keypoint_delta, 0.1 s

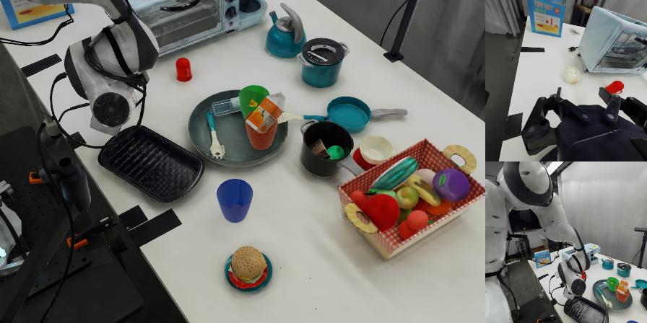R -308 893 977, -18 55 82, 91 -22 35, 88. Camera 982, 0 78 63, 100 0 0

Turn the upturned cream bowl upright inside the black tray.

R489528523496472521507496502
